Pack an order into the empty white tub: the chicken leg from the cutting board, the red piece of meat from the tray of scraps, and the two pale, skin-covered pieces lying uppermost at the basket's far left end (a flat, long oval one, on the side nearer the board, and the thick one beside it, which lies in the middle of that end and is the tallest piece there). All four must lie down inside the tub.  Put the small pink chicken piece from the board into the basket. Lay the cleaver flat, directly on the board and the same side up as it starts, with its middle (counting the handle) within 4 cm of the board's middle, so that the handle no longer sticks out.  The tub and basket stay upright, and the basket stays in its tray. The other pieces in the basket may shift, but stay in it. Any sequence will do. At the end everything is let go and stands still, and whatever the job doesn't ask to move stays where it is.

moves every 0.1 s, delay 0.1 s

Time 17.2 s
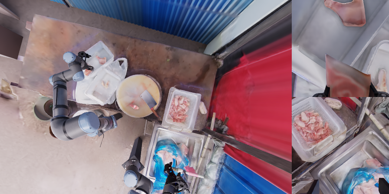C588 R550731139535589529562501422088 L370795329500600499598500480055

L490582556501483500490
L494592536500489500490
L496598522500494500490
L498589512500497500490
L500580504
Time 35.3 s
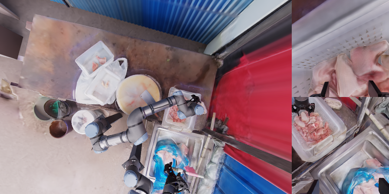C588 R550731139535589529562501422088 L590827254486596523573526437062

L494513492
L493508492
L492504491
L491502496
L490501498
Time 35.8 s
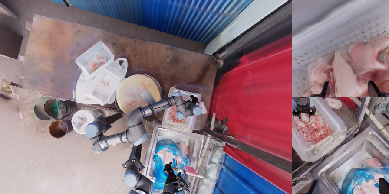C588 R550731139535589529562501422088 L588831253486596523573526437061

L490500502
L491500506
L494499507
L497499506
L502499503
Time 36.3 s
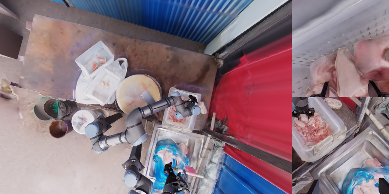C588 R550731139535589529562501422088 L585832253486596523573526437061

L506500499
L507502497
L506506496
L504508496
L502510497
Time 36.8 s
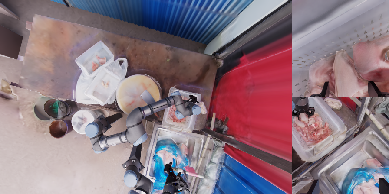C588 R550731139535589529562501422088 L587832254486596523573526437061

L501509498
L500507498
L500504499
L500503499
L500502499
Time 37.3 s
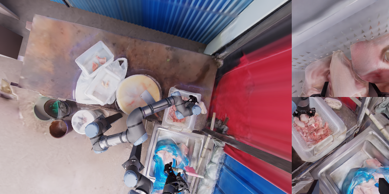C588 R550731139535589529562501422088 L587834254486596523573526437061

L499502499
L499502499
L500501499
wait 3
L500499498500500500460
L501499497500500500460
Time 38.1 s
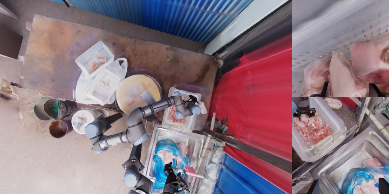C588 R550731139535589529562501422088 L587835253486596523574526437061

L501499498500500500460
L501499498
L501499499500500500460
L500499500500500500460
L500499500500500500460
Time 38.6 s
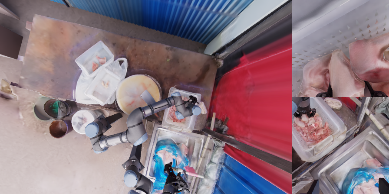C588 R550731139535589529562501422088 L587834253486596523574526437047

L500499501500500500460
L500487501500500500460
L500476501
L500451501
L501427501
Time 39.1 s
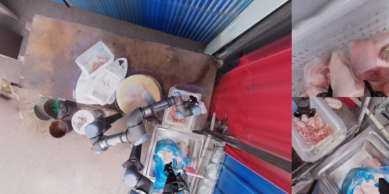C588 R550731139535589529562501422088 L587833253485596523573526437046

L493406504
L485394507500499499490
L465399516500494498490
L447407523500490498490
L426430531500484497490
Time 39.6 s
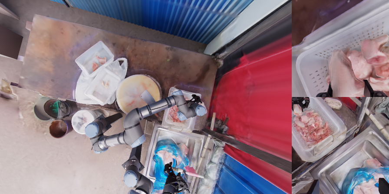C588 R550731139535589529562501422088 L584808254485596523574526438046

L410450537501479496490
L399469541501475495490
L393481543501472495490
L390489544501470495490
L388494544501470495490
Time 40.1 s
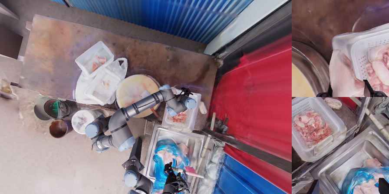C588 R550731139535589529562501422088 L561794264484597520585524453046

L388496544500469494490
L387497544500470494490
L388497544500469494490
L388498544501470495490
L388498544501469495490
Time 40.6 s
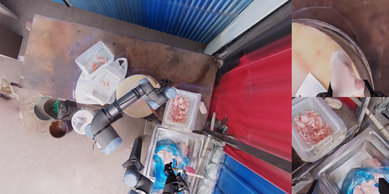C588 R550731139535589529562501422088 L527793278483597515597519483046

L388498544501469495490
L388498544501469495490
L388498544501470495490
L388498544501470495490
L388498544501470495490
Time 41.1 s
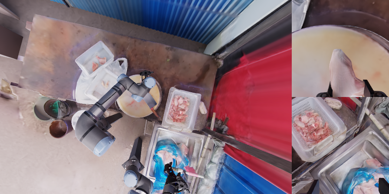C588 R550731139535589529562501422088 L494793292484598510598514514046

L388498544501470495490
L388498544501469495490
L388498544501469495490
L388498544501469495490
L388498544501469495490
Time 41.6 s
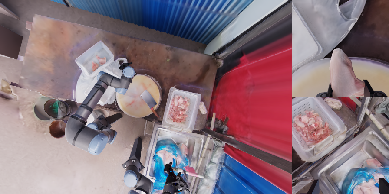C588 R550731139535589529562501422088 L457793307487599505588509547046

L388498544501470495490
L388498544501470495490
L388498544501470495490
L388498544501469495490
L388498545501469495490
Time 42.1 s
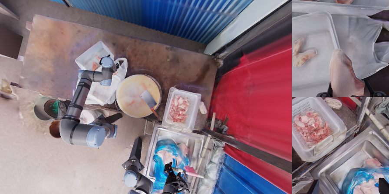C588 R550731139535589529562501422088 L427793319490599502571506570046

L388499545501469495490
L388499545501469495490
L388500545501470495490
L388500545500470495490
L390511544500471495490
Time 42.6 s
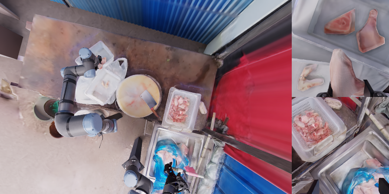C588 R550731139535589529562501422088 L390793335495600500542502591046

L393521543500473496490
L406544537500478497490
L420563532501483497490
L442583523501489498490
L461597515501494499490
